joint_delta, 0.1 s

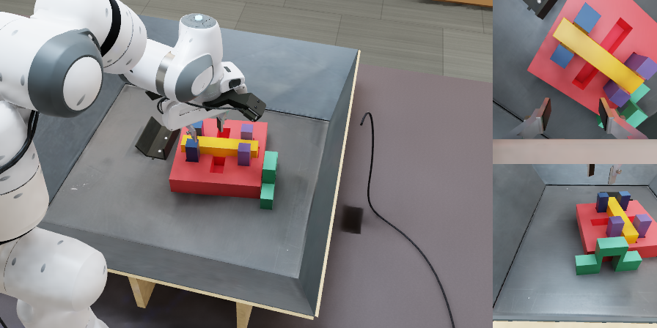R joints -2 8 -10 -132 2 140 -13, 511 -114 180, 0 1 -100, 71 -71 -1, 61. Camera -331 -448 1076, 64 18 -75, 27 -96 0

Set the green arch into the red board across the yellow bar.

R481534480537518498547499
